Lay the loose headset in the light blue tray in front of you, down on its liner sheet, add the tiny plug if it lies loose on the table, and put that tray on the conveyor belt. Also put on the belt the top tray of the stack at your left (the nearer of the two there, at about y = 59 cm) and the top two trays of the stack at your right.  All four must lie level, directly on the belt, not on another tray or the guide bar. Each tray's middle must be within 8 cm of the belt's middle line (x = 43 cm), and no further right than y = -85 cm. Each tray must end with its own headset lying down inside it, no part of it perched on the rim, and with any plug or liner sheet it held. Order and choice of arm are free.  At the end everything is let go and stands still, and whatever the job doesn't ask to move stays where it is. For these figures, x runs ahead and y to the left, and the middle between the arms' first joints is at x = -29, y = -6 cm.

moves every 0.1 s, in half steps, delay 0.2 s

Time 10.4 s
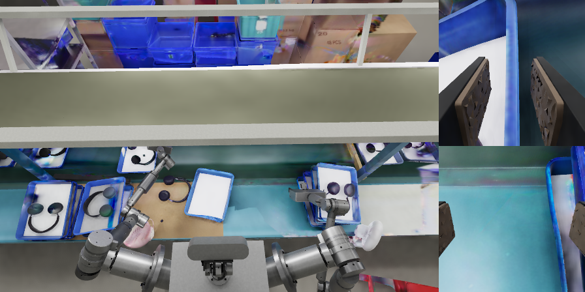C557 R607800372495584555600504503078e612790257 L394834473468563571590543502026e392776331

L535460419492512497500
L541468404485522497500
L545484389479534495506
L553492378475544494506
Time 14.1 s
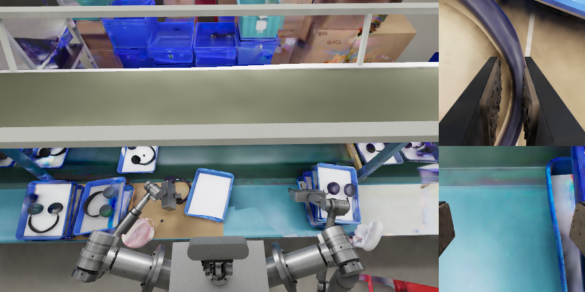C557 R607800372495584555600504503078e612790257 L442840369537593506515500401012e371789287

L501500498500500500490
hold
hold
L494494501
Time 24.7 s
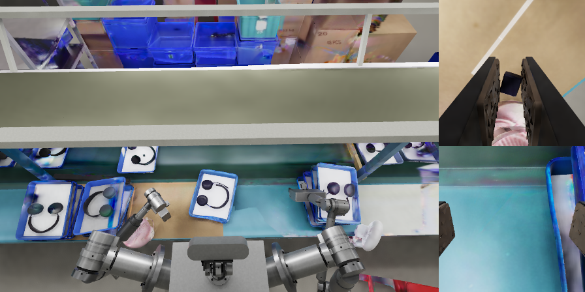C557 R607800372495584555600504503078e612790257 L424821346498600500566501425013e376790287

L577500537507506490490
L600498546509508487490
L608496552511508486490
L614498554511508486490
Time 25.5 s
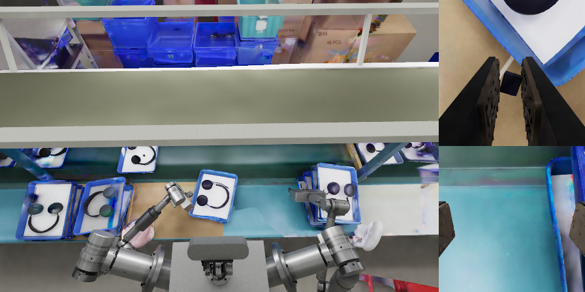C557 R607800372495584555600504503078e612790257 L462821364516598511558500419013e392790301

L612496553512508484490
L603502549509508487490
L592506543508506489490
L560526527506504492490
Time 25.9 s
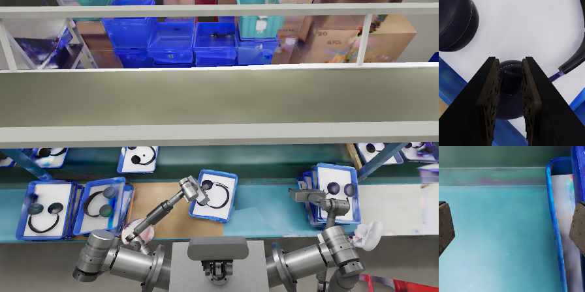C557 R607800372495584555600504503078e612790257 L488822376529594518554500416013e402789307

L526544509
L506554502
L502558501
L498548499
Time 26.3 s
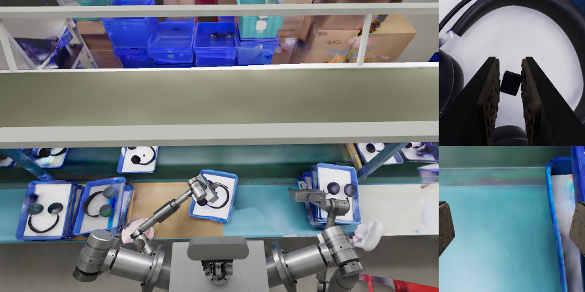C557 R607800372495584555600504503078e612790257 L494829379532593520552500415013e405788308

L498536499
L498526499e486500502
L498518499e486498505
L499514502
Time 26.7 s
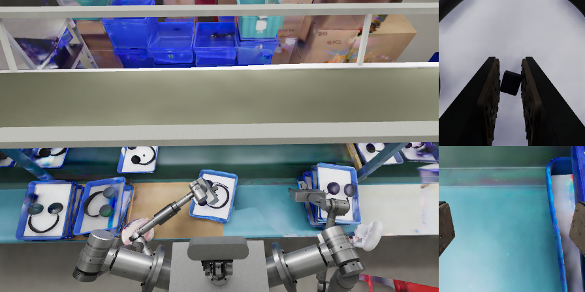C557 R607800372495584555600504503078e612790257 L494837379532593520552500415013e404789306

L500512500
L500508500500500500514
L500502500500500500511
hold
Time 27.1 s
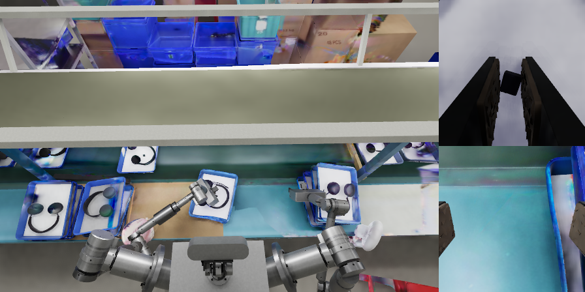C557 R607800372495584555600504503078e612790257 L494839379532593520552500415022e402789306

hold
hold
hold
hold
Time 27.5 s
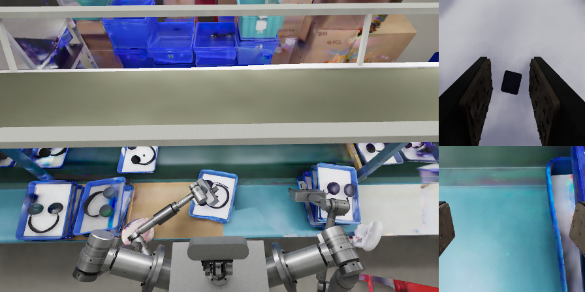C557 R607800372495584555600504503078e612790257 L494839379532593520552500415024e403789307

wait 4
L500484500
L501468498
L500434500
L500404500
L487416508498486489500
L472440511497474478500
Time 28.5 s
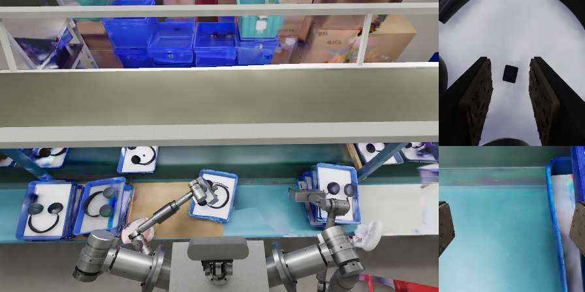C557 R607800372495584555600504503078e612790257 L493827378531593520552501415024e402789307

L454472516494460471500
L440496518493450465500
L435504517493446462500
L434506516491446461500
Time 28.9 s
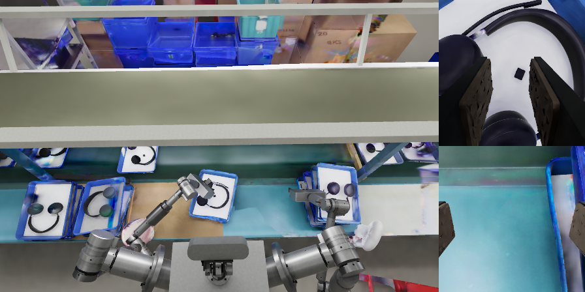C557 R607800372495584555600504503078e612790257 L485819382544586527572485433024e400791298

L435504517491448461500e483508398
L434504516491446461500e486502401
L437514515494454468500
L438524514495462474500
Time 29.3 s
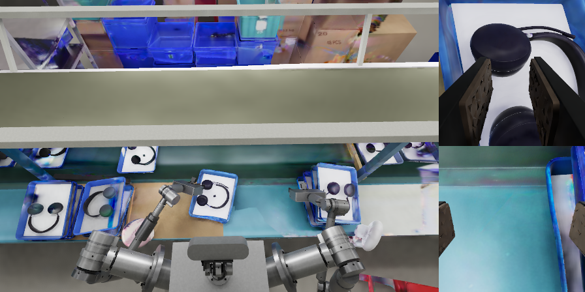C557 R607800372495584555600504503078e612790257 L472819386553573543584458467024e396794277

L452532512496480485500
L465540507498496496500e463496493
L482522504e468498503
L492506501
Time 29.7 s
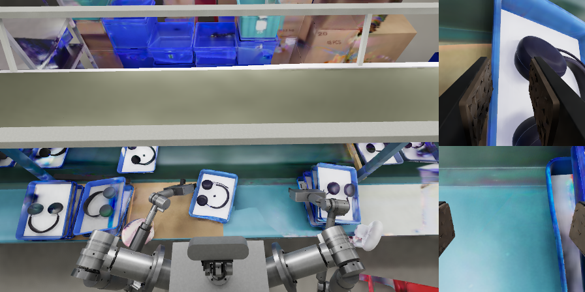C557 R607800372495584555600504503078e612790257 L462824389554567550583447482024e395793266

hold
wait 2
L508512496494504501500
L515522493489508502500
L522534494488508503500
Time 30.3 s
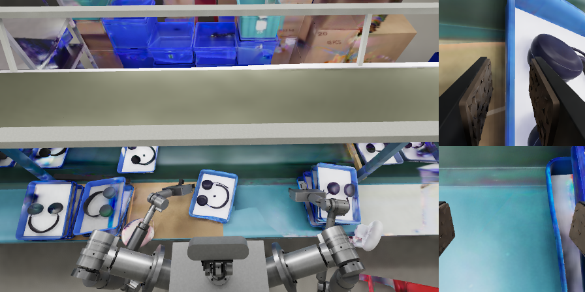C557 R607800372495584555600504503078e612790257 L461826389554568549583447482024e392793268

L528542496488508503500
L524538495494504501500
L518526496
L514520495e496500502
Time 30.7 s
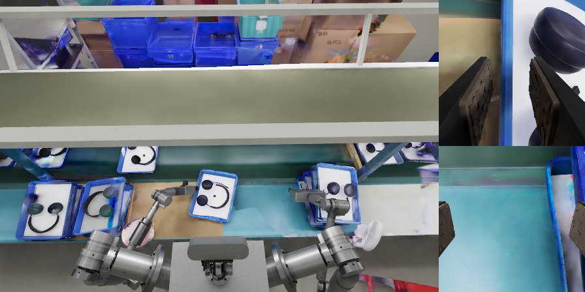C557 R607800372495584555600504503078e612790257 L466834388555573541583447482024e392794272

L510516497e492500507
L506514499
L506510499
L504504498500500500476
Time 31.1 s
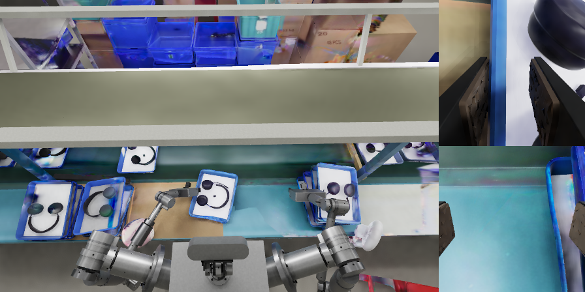C557 R607800372495584555600504503078e612790257 L468838387556572541583447481024e392794272

L501502498500500500476
L500500500498500499490
L500500500498500499490
L502500501500500500490
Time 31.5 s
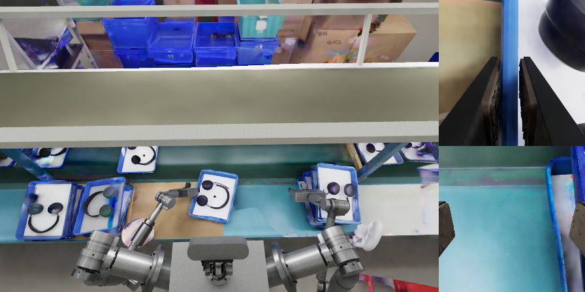C557 R607800372495584555600504503078e612790257 L468839387555573541583448481010e392794272

L500494500
L500486500
L500474503
L501462506
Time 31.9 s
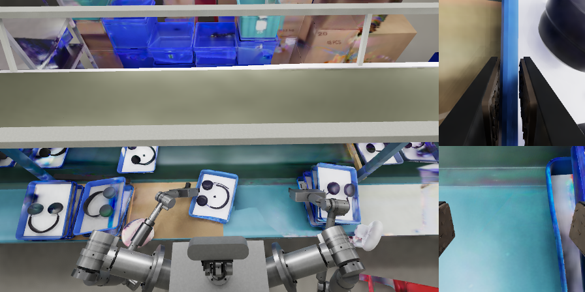C557 R607800372495584555600504503078e612790257 L468838386555573540583448481010e392794273

L501462508
L500470507
L499484504
L500494503
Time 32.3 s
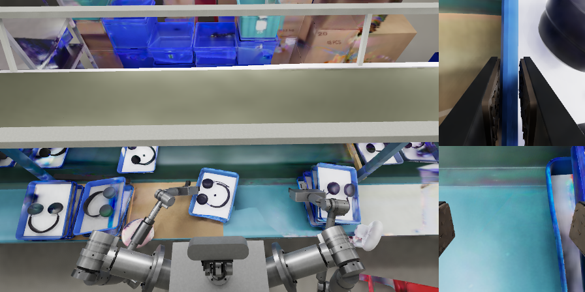C557 R607800372495584555600504503078e612790257 L469831387555573540583448481010e392794275

hold
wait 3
L498500513500498500490
L496500529
L490498564500494500490
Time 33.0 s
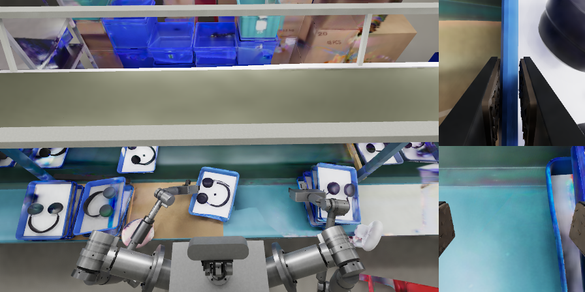C557 R607800372495584555600504503078e612790257 L468831388555573540583448481010e392794278

L483496594500490500490
L480492615500486500490
L480492629500486500490
L478490635503486500490
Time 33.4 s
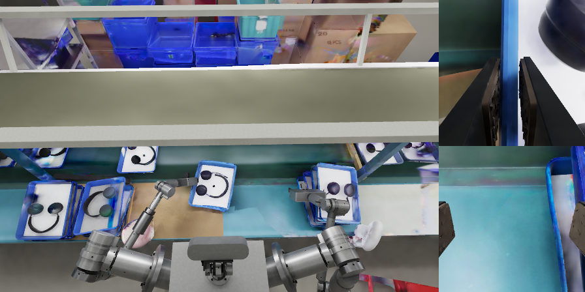C557 R607800372495584555600504503078e612790257 L465831406552574543585448488010e393793290

L478492631503488500490
L479490633500488500490
L478492631500486500490
L483500614503488500490
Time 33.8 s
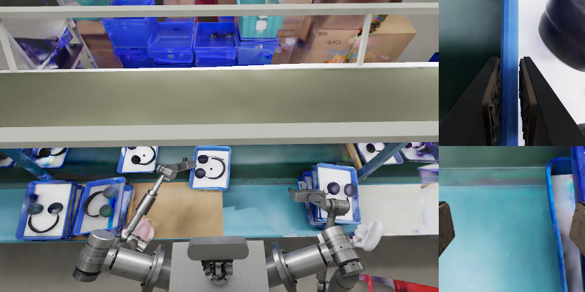C557 R607800372495584555600504503078e612790257 L460831433547574548585448496010e394788311

L487510592502490501490
L493520550
L501526516
L502524501
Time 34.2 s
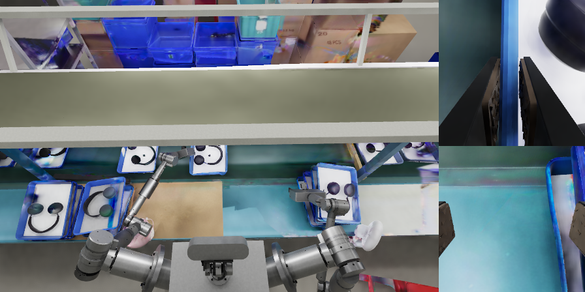C557 R607800372495584555600504503078e612790257 L456834452543574552586448502010e396782324

L498518499
L500514500
L500512500
L500506500498500499515
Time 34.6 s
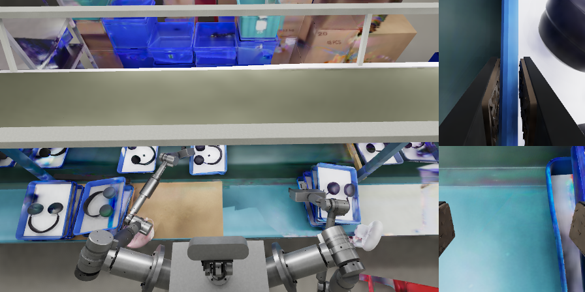C557 R607800372495584555600504503078e612790257 L456838452543574552586449502010e397781325

L500502500498500499515
L500500500500502500507
hold
hold
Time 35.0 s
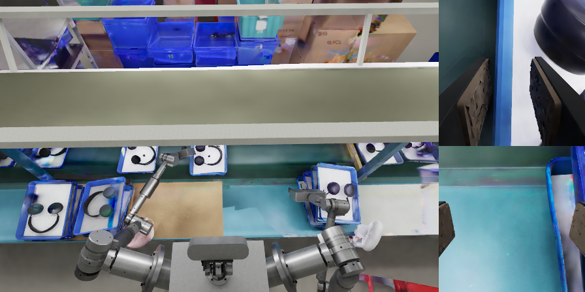C557 R607800372495584555600504503078e612790257 L457837452544573552585447502025e397781325

hold
hold
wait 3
R504488501504502498460 L493488492
R512476501506504495460 L486476485
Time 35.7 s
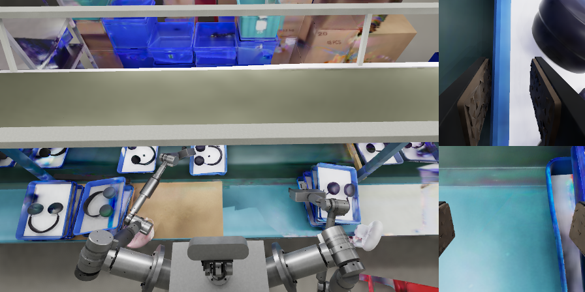C557 R607800372495584555600504503078e612790257 L457837452544573552585447502025e396781325

R525456503514508488467 L471454466
R536440504522512484484 L457436451
R561440505527516480493 L450428446
R581448505528518479500 L450430446
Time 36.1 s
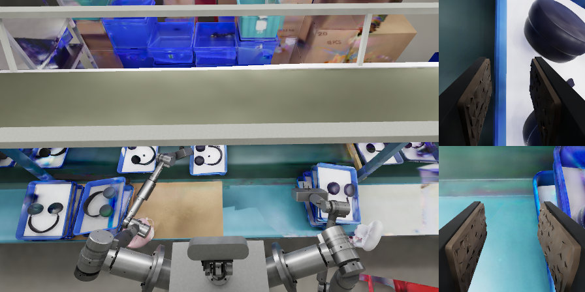C557 R612791373505578563600497497030e612788253 L452827446545573552585447502025e393784320

R585460503527518477500 L462450460
R583470502525516479500 L476470475
R560482499516510485500 L489488487
R538490498509506492500 L495496496
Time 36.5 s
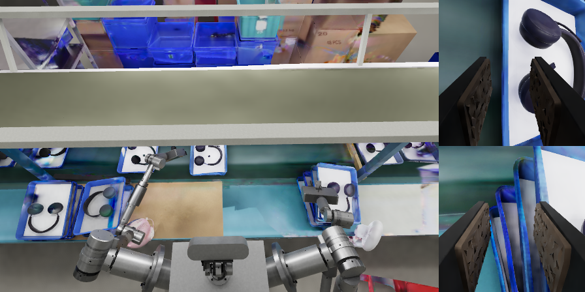C557 R629781375524560576597483482028e611783241 L444816438544573552585447502025e387786314

R517494500505504496500
R504500498
hold
hold
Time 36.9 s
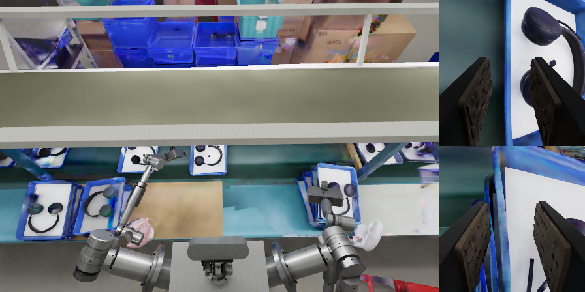C557 R633780375529556578596480479028e610780235 L444815437544573552585447502025e386786314

hold
R498510496500494500500
R496522489498490499500
R501540488498490499500
R503550492498490499500
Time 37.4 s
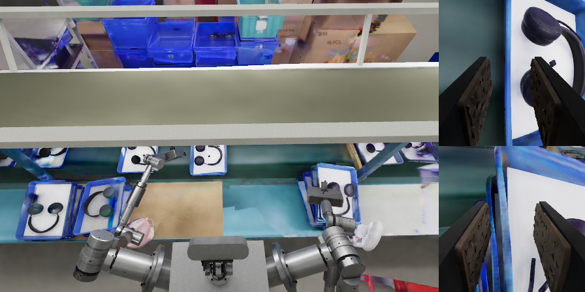C557 R633781374527555579596480482028e610778231 L444815437544573552585447502025e386786314

R504544498
R505534504
R506524505
R505518504
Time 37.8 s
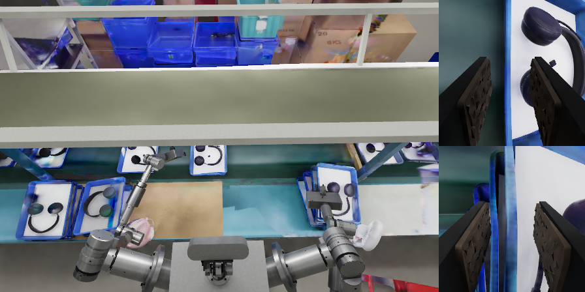C557 R633790374523556580597479486028e612773225 L444815437544573552585447502025e386786314

R503514502
R503512502
R503506502500500500472
R502502501500500500472
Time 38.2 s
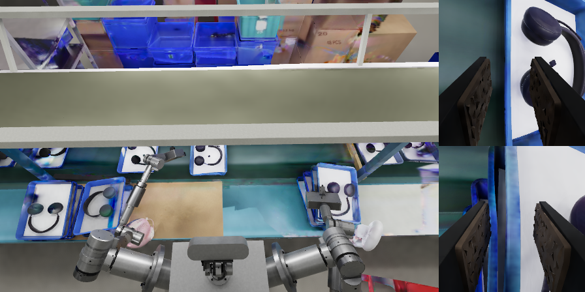C557 R634794374523556580597480486028e612773225 L444815437544573552585447502025e386786314

R500500500500500500490
R500500500500500500491
R500500500500500500491
hold
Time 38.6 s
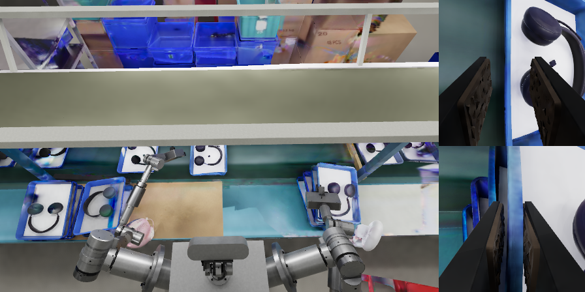C557 R634794374523556580597479487010e612774226 L444815437544573552585447502025e386786314

R499492502498500499491
R498486503497500498491
R492476507492502494491
R491470508489502492491
R486462519484498488491
R483462523479500485491
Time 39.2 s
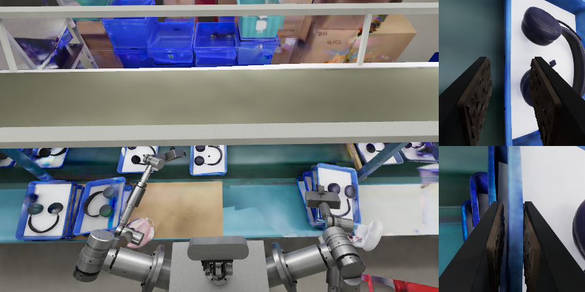C557 R633792375526561575596477486010e613779235 L444815437544573552585447502025e386786314

R480460527479500482491
R479458529479500482491
R483468523484500488491
R490476517490498493491
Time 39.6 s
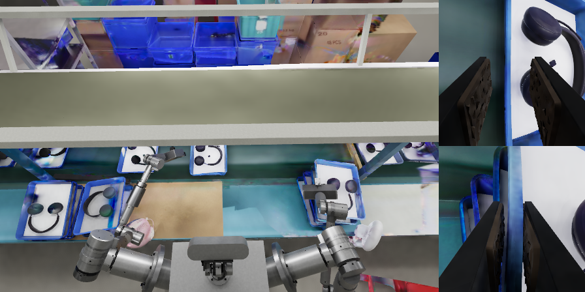C557 R629784379534570563592463491010e617789261 L444815437544573552585447502025e386786314

R494488508495498496491
R498494506
hold
hold
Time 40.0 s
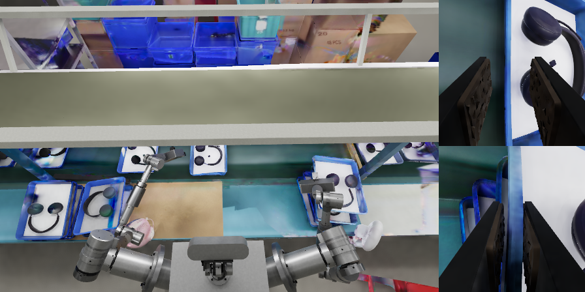C557 R628782381536571560592461492010e618792273 L444815437544573552585447502025e386786314

hold
R489500504
R476500509
R445500521501496498491
R422502532
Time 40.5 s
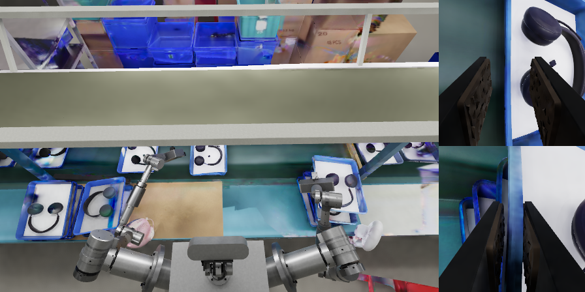C557 R626782382536571560591460492010e616792276 L444815437544573552585447502025e386786314

R400502541498494499491
R388500544498494499491
R384498546501494498491
R386500547501494498491
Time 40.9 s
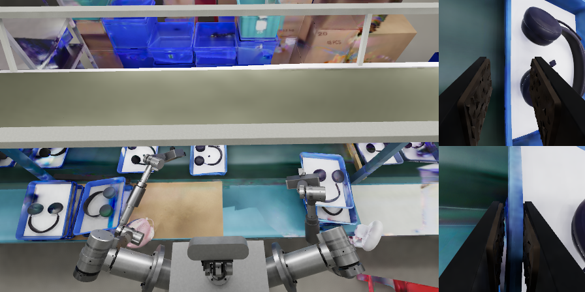C557 R607783389535571561591460495010e609793286 L444815437544573552585447502025e386786314

R387500546501494498491
R384500546500494500491
R384500546500492500491
R384500546501494498491
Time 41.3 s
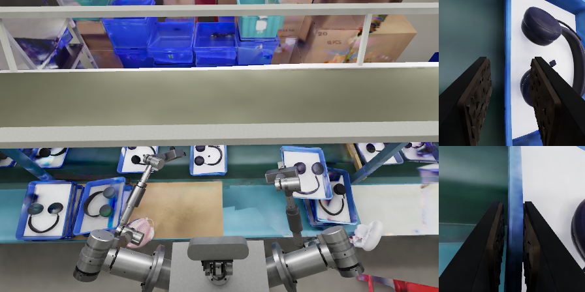C557 R580784400533571563591459499010e595792300 L444815437544573552585447502025e386786314

R396510553501494498491
R408516557500494500491
R431530563
R447542572501496498491
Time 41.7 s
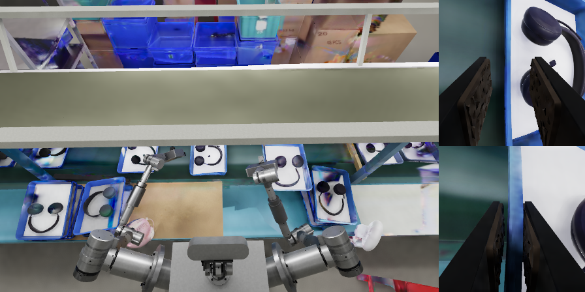C557 R559787412531571564591459502010e585789309 L444815437544573552585447502025e386786314

R466556579
R487566585
R499574589
R502578591
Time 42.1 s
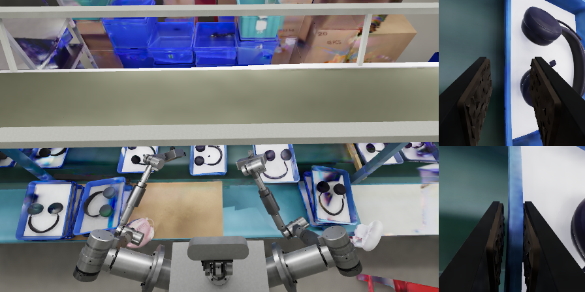C557 R553798426530570565591459503010e582786316 L444815437544573552585447502025e386786314

R504580592
R503580594
R504578592
R505576588
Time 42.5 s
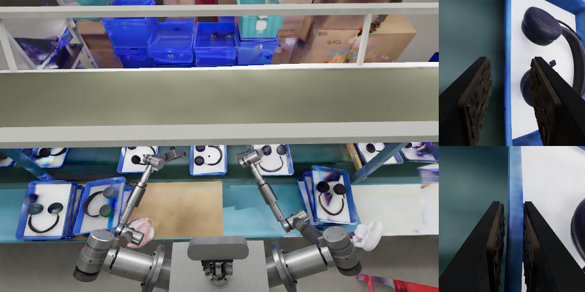C557 R554816446530570564591459503010e582782324 L444815437544573552585447502025e386786314

R502564561
R501564533
R499548514
R500534503
